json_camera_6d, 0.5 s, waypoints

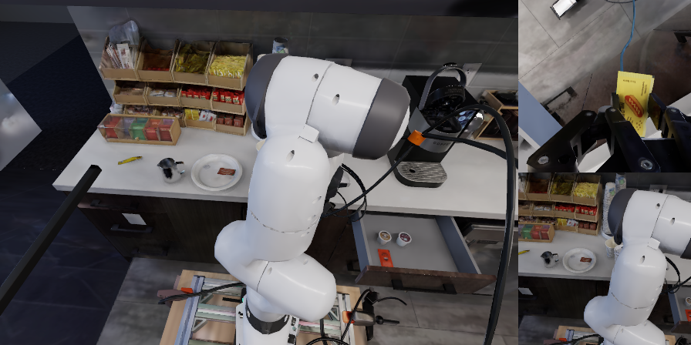R 207 146 971, 1 68 73, -75 -48 45, 35. Camera 852, 0 -67 -74
{"arm": {"position": [0.207, 0.146, 0.971], "rotation": [-0.660, 0.554, -0.507, -0.751, -0.481, 0.452], "gripper": 0.035}}

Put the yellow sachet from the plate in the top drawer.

{"arm": {"position": [0.400, 0.222, 0.954], "rotation": [-0.374, 0.690, -0.619, -0.928, -0.278, 0.249], "gripper": 0.000}}
